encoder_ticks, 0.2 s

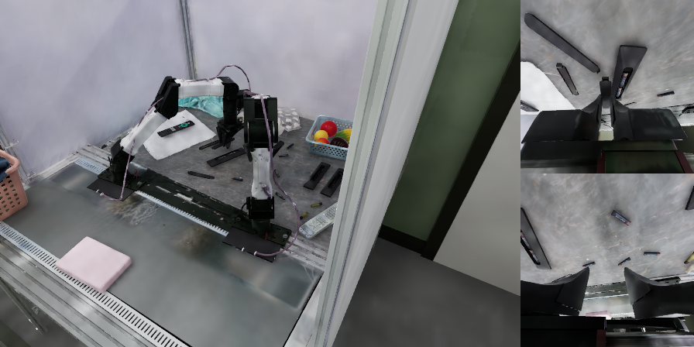R joints 27 90 66 -59 7 45, 242 -181 91, 16 -6 -99, -33 -94 0, 70. L joints -38 142 132 -82 0 -13, 340 33 57, -3 1 -100, -42 -91 0, 17. Camera -712 -644 902, 70 33 -64, 43 -90 0
2356,3070,2797,1376,2123,2560,70,1614,3663,3549,1112,2050,1902,17

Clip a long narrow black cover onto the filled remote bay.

2356,3070,2797,1376,2123,2560,70,1581,3669,3542,1125,2050,1902,0
